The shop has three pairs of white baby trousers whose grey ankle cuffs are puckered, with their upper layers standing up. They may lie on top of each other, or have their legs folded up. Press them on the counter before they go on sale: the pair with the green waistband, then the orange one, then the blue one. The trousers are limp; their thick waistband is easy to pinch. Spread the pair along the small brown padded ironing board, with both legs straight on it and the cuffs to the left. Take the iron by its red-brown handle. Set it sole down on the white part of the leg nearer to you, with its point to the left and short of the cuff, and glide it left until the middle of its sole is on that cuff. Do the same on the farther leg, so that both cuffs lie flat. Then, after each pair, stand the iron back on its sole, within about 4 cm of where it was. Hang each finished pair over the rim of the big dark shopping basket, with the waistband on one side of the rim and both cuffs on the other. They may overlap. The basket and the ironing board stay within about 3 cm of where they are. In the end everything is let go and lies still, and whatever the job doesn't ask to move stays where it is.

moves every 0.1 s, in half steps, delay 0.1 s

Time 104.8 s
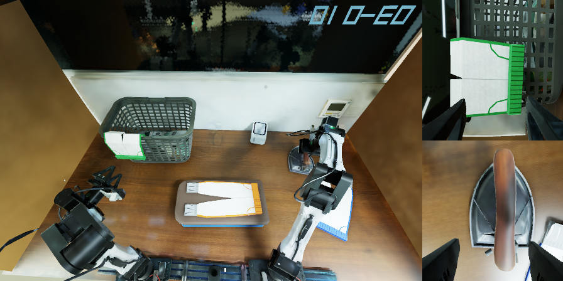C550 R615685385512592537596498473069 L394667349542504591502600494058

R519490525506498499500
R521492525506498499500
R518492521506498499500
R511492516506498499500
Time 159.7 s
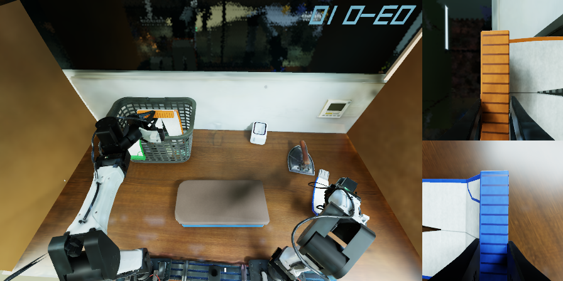C550 R622699301538591485446508416027 L442617380548507587501600492027

R525374540536494475490 L493524459
R525370540536494475490 L492522455
R523370539536494475490 L494520452
R523370539536494475490 L493518450
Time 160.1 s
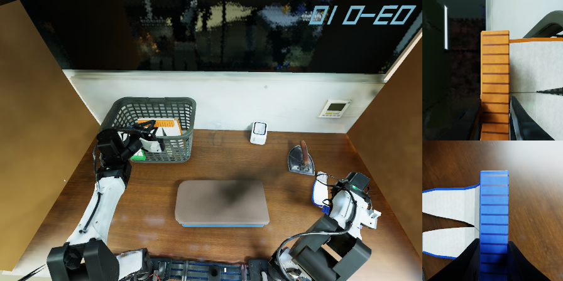C550 R625686305544590498449524418027 L441624374548507588501600492027

R520368535536496475490 L493516448
R518364535538496473490 L493518448
R516362534538496473490 L495518450
R516360532538494473490 L498522452
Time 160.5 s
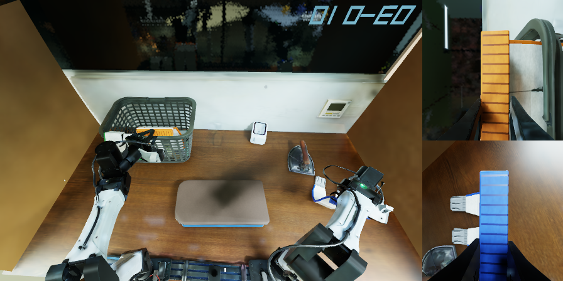C550 R628672309551585511452539421027 L441629366547506588501600492027

R514358532538494475490 L498526454
R511360531538494475490 L498528456
R501358528536494475490 L497534462
R492356526536492475490 L498538466
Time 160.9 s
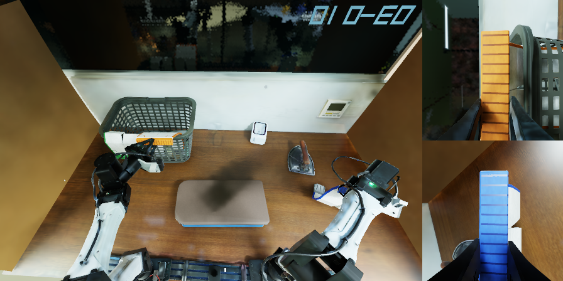C550 R631659313557579524457553427027 L440634359547505588501600493027

R488358522535492478490 L499540470
R471360517531490480490 L500544474
R456364514528488483490 L500546476
R445364512526486483490 L500548478
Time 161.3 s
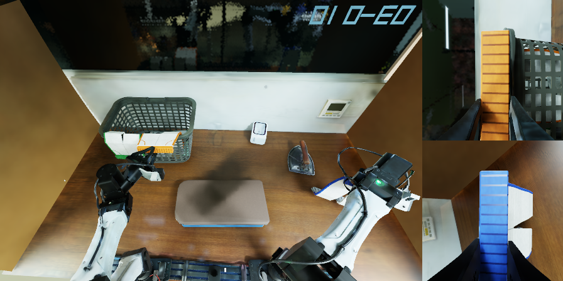C550 R630646316559573533462562431027 L440641355547505588501600494027

R441362512528484483490 L501550480
R434364516526482483490 L499552482
R434374516526482483490 L499548484
R442386514524484484490 L499560496
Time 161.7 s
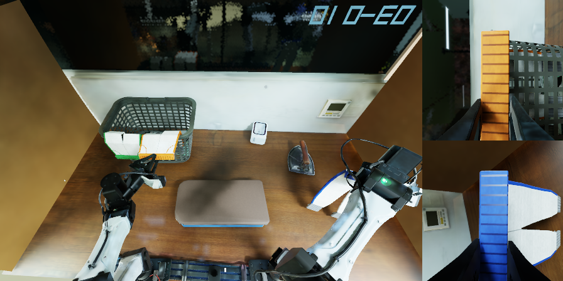C550 R623631317559569541469567433027 L440650352547504588501600495027

R447400509522486486490 L501572508
R458418505518490489490 L501588520492502499490
R468432503516494489490 L500590524489500498490
R474440502516494489490 L502582532492500499490
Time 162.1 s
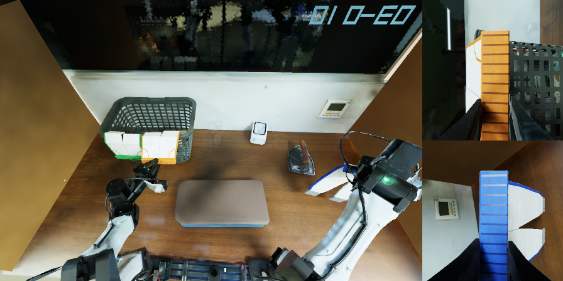C550 R620626318558567545472569433027 L440659354547502588501600497027

R474446502514496489490 L502572536492500499490
R476446502514496489490 L501558530492500499490
R476446500514496489490 L501542528492500499490
R479452498513498492490 L499530529
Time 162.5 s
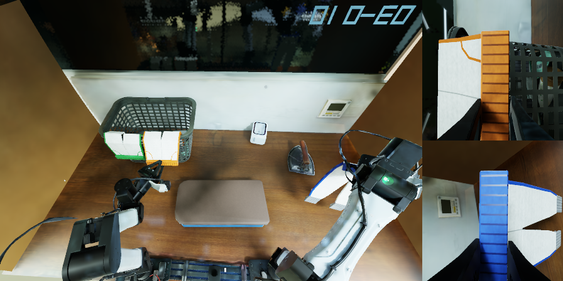C550 R618623318559565548475571435027 L440670359547505588501600494027

R486468498509498494490 L501520530
R494488501 L502510532
L499504529
R500504502 L498502525
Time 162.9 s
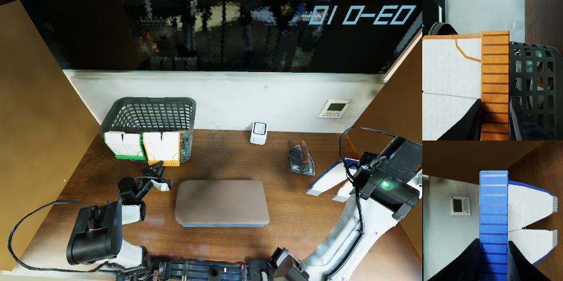C550 R616618318561561551477575438027 L440674362548506588501600492026

R500504502 L500502524
R500504502 L500502524
R502504502 L500504526
R502504502 L500500522
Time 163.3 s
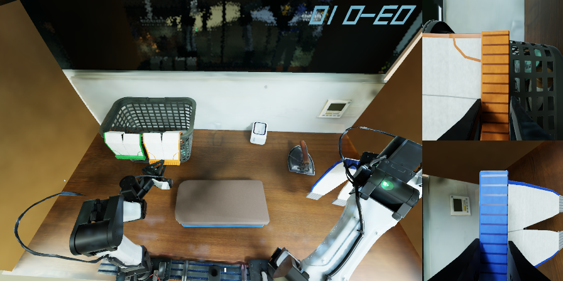C550 R616618318560561551477575438027 L440675364548506588501600492026

R502504502 L499498516
R502504502 L498494513
R502504502 L498492513
R502504500 L498492513
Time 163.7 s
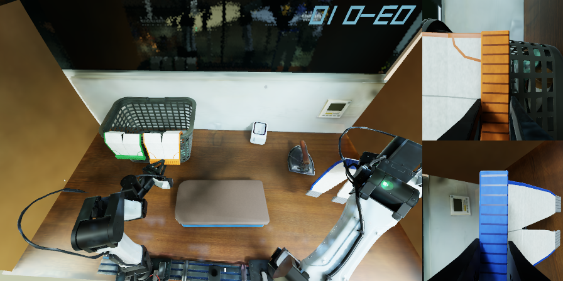C550 R616618318560561551477575438027 L440676365548507588501600492026

L498492513
L498494511
L499498506
hold
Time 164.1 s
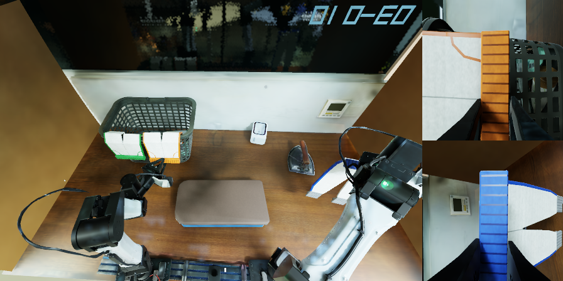C550 R616618318560561551477575438027 L440675366548505588501600493026

hold
hold
hold
hold
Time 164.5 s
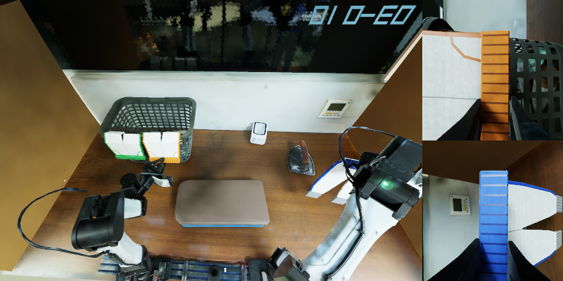C550 R616618318560561551477575438027 L440675367548505588501600493026

hold
hold
hold
hold
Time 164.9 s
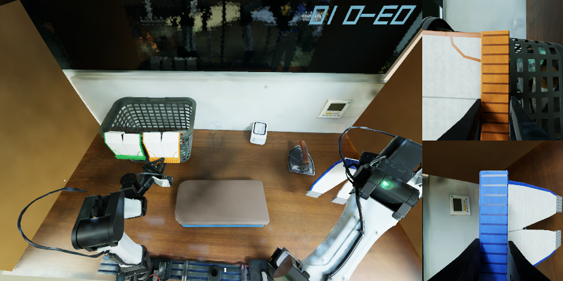C550 R616618318560561551477575438027 L440675367548506588501600493026

hold
hold
hold
hold
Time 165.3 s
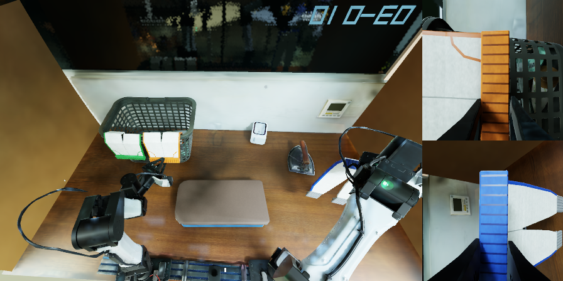C550 R616618318560561551477575438027 L440675367548506588501600493026

hold
hold
hold
hold
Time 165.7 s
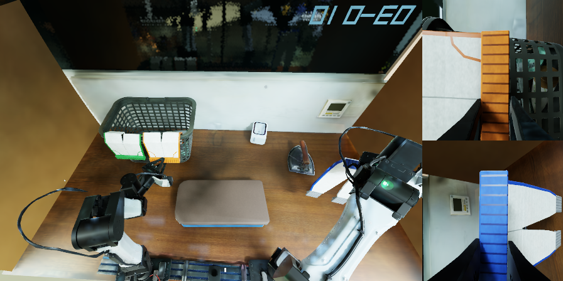C550 R616618318560561551477575438027 L440675367548506588501600493026

hold
hold
hold
hold
hold
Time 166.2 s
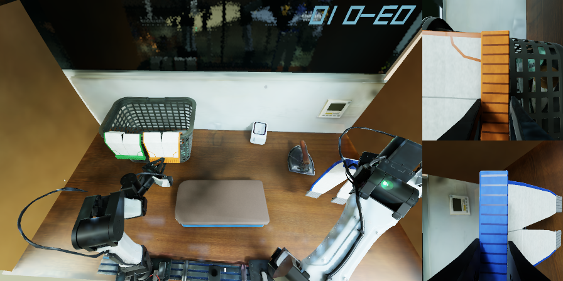C550 R616619318560562551477575438027 L440675367548506588501600493026

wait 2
R490500504500496500490 L500500500500500500533
R481500509500492500490 L500502500500500500533
R454498518500480500490 L493500485500500500525
R428496529500470498490 L485500472
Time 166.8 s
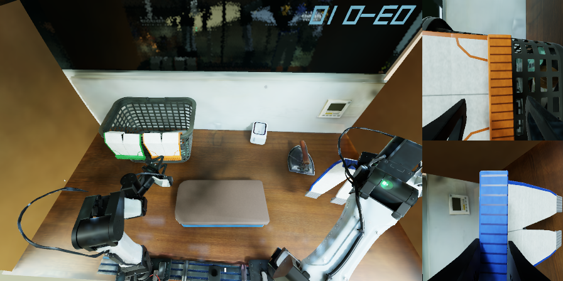C550 R615619319559562552477574437027 L440675367548506588501600493058

R418492528500466498490 L481498461
R415488527501464496490 L470494442
R415488527501464496490 L462488432
R413490527500462498490 L450486434
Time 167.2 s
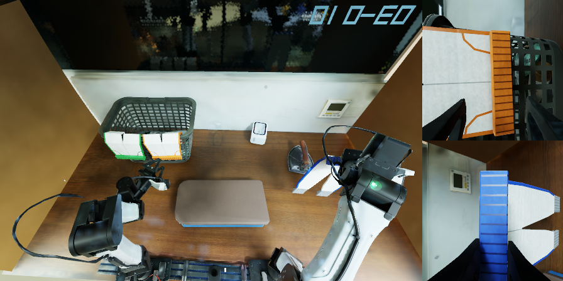C550 R602619326547562562491574433027 L435675361546506589501600492058

R411492528500462498490 L445482441
R413490527500462498490 L442478449502506500500
R411486528501462496490 L443476451502508500500
R413484525503462495490 L442474455504510501500
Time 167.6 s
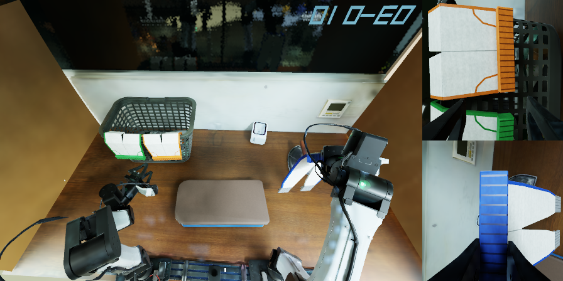C550 R588620332532564569504572431027 L422673354544507590503600491058

R415482525503464495490 L440466460507512503500
R415480523504464497490 L448462466509512505500
R415480523504464497490 L458462469509512507500
R417478526504464497490 L477470475507510507500
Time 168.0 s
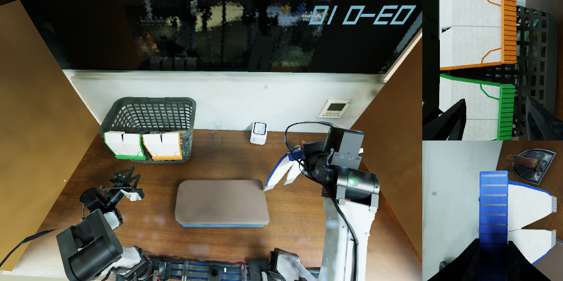C550 R573621337517565574518572433027 L411670349545506589505599491058

R418476528506464497490 L491476481507508507500
R416474529506462497490 L500480488507506507500
R416472529506462497490 L501484492507504505500
R412470519508464499490 L499484494505502505500
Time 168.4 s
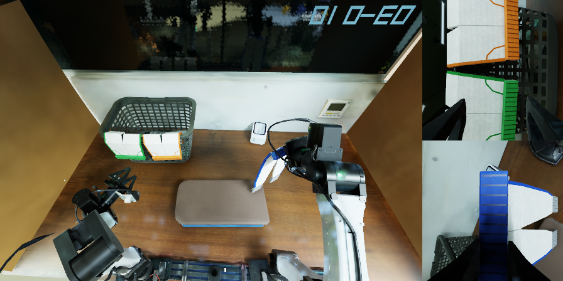C550 R561621342504566575530571436027 L410669348547505588504600492058

R408472510508466499490 L497486494505502503500
R413470503508468499490 L497486494
R416468498510472500490 L499488496
R415470492510472500490 L500490498
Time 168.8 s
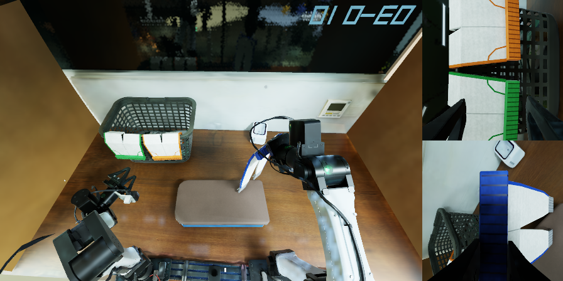C550 R545621344490567574542570442027 L410668347548505588503600493058

R417472488508474501490 L500494498
R419474488508476501490
R419472490508480501490
R421472489509480503490
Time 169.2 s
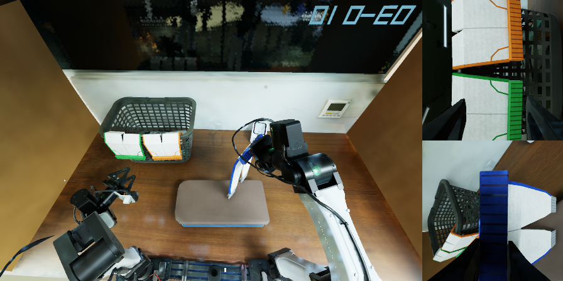C550 R530621342476567571552570451027 L410667347548504587502600494058

R423470491509482503490
R423470491509482505490
R421470491509480505490
R421472489509480505490
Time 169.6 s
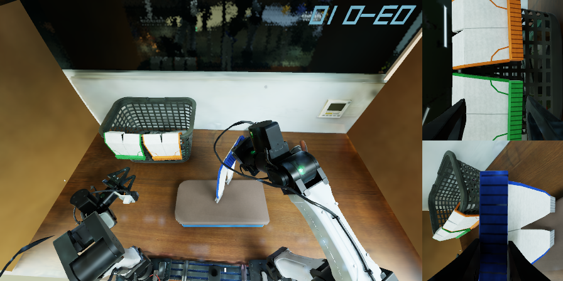C550 R515621340466567566559570460027 L410667347548504587502600494058

R419470490507480505490
R419470490507480505490
R419470490507480505490
R419472490507478505490
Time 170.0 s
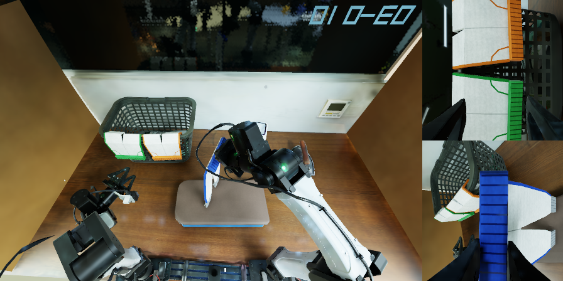C550 R500621338457567561564570468027 L410667347548504587502600494058

R417470488507478505490
R415470488507478505490
R412470485507476507490
R412470485507474507490
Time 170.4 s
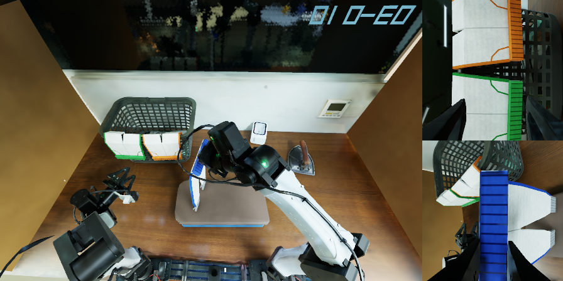C550 R486621336450567555568570476027 L410667347548504587502600494058

R412472483507472507490
R410470483507470505490
R428480482507472503490
R448490483506476501490
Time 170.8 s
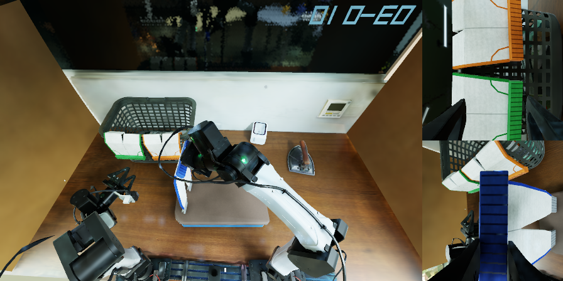C550 R472621335443567548570570486027 L410667347548504587502600494058

R489506486505484495490
R518520489504488489490
R541540491504492485490
R557546490503494483490
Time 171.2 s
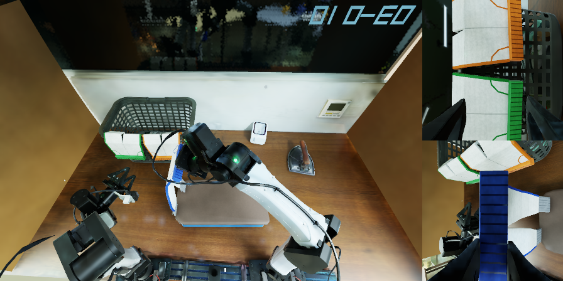C550 R470626333443570543574567491027 L410667347548504587502600494058

R568540494505496483490
R570532496507496484490
R570534496507496484490
R569538498507496483490
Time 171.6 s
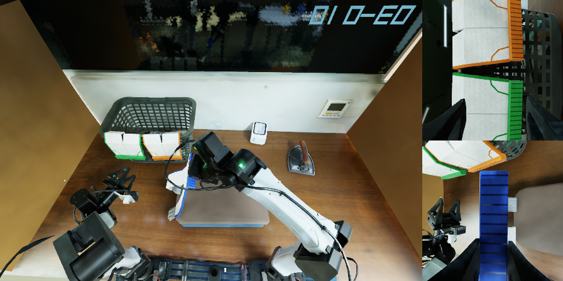C550 R480637332451577541581557491027 L410667347548504587502600494058

R567540499507496483490
R567542501507496483490
R567542501507498483490
R567542501507498483490
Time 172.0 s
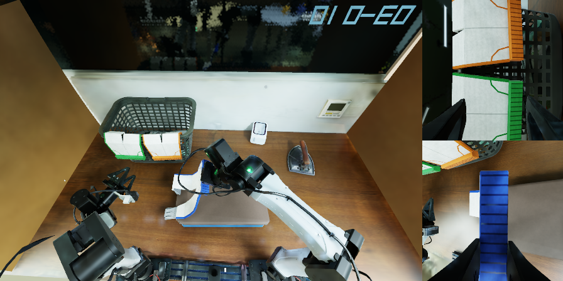C550 R490646331458582540587548492027 L410667347548504587502600494058

R567542501507498481490
R569544502508498478490
R569544502508498478490
R572544504508498478490
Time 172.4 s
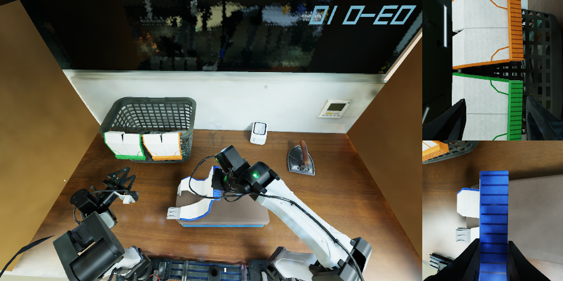C550 R501656330467586539592539492027 L410667347548504587502600494058

R572544504508498478490
R572544504508498478490
R572546504508498476490
R572548506506498477490
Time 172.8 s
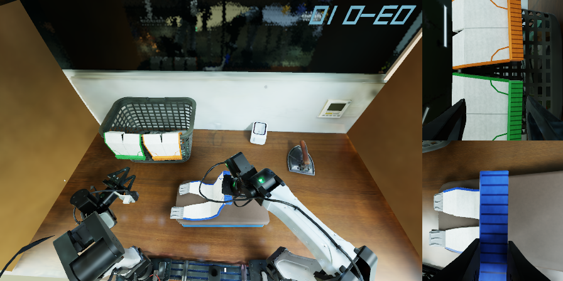C550 R511665330475588540595530493027 L410667347548504587502600494058

R572554504504498475490
R572554504504496475490
R571550502506496475490
R571550502506496475490
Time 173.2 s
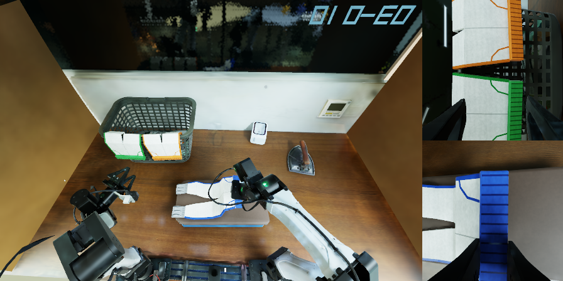C550 R523677330487591539598517493027 L410667347548504587502600494058

R571550502506496475490
R571548502506498475490
R553530501505498481490
R549524502505498483490
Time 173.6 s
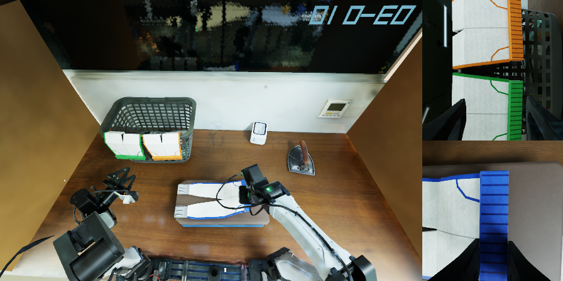C550 R532685329495592539599508494027 L410667347548504587502600494058

R545522504505498485490
R547526502503500483490
R535516500502500487490
R531512501502500489490
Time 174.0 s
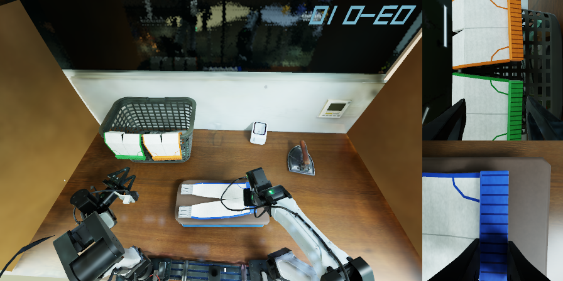C550 R538691329500592540600502495027 L410667347548504587502600494058

R529512503505500493490
R529512501503500493490
R526510500503500493490
R523506502
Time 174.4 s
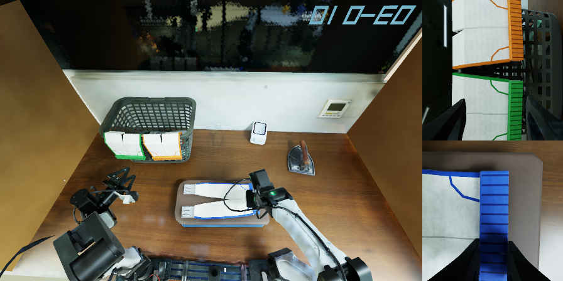C550 R541693329502592540600500495027 L410667347548504587502600494058

R518504501
R516504501
R516506501
R514504500
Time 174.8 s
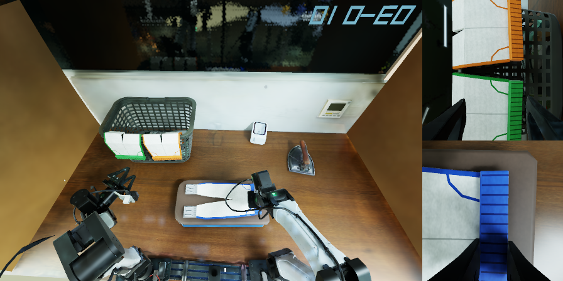C550 R543695329503591540600499495027 L410667347548504587502600494058

R510500500
R508500499
R508500499
R506500499
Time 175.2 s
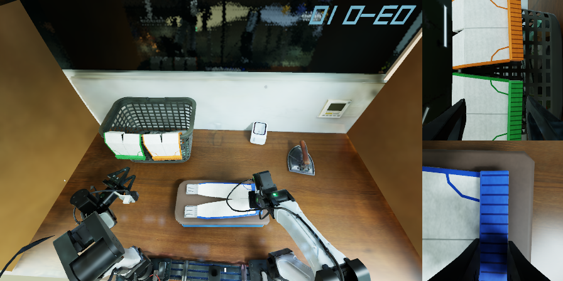C550 R543695330503591541600499495027 L410667347548504587502600494058

R506500497
R506500499
R504500499
hold
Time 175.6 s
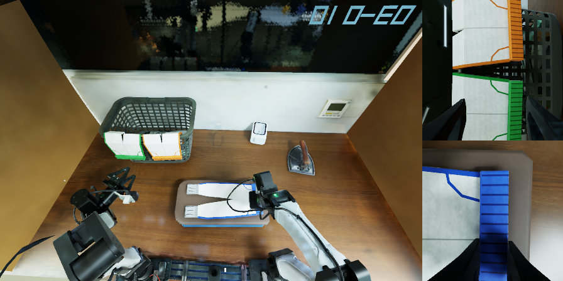C550 R544695329503591541600499495027 L410667347548504587502600494058

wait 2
R502500500500500500518
R502500500500500500518
R500498500500500500515
hold
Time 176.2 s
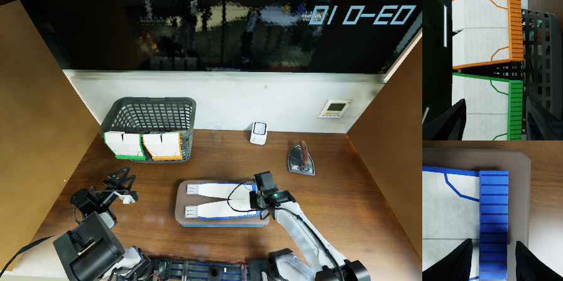C550 R544695329503591541600499495043 L410667347548504587502600494058

hold
hold
R498486500500500500505
R498476500500500500505
R499444506502500500518
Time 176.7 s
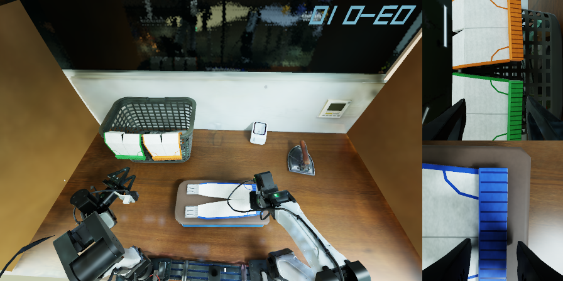C550 R545696328504592539600498495047 L410667347548504587502600494058

R497414517506500501516
R508406533513500502514
R519418541513502502507
R539448548508504501500
